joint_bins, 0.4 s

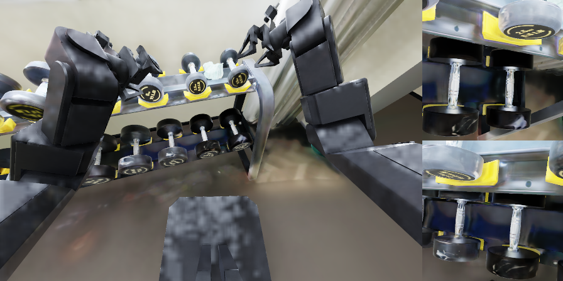R joints -54 19 24 -84 -61 -19 89, 689 -126 202, 36 57 -74, 34 -82 -47, 99. L joints 40 -33 -26 122 44 72 -89, 572 214 194, 64 -32 -70, 21 -80 56, 99. Torso joints 120. Base. Camera 215 25 422, 51 -2 -86, -2 -100 1

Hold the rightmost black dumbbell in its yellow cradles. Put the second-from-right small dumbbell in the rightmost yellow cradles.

128 128 128 128 128 128 128 252 128 128 128 128 128 128 128 252 128 142 132 125
